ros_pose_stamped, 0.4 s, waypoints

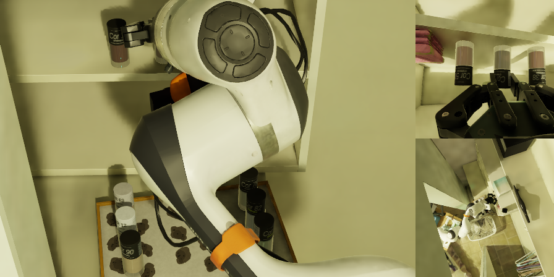R 794 -423 1061, 81 -40 -43, 43 90 -1, 26. Camera 169 65 1504, 57 -52 -63, -68 -74 -1
pose: {position: {x: 0.7943, y: -0.4232, z: 1.0606}, orientation: {x: 0.185, y: 0.824, z: -0.124, w: 0.521}}
gripper: {position: 0.0265}

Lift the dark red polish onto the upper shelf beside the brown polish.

pose: {position: {x: 0.7937, y: -0.4202, z: 1.0568}, orientation: {x: 0.188, y: 0.823, z: -0.121, w: 0.522}}
gripper: {position: 0.0468}
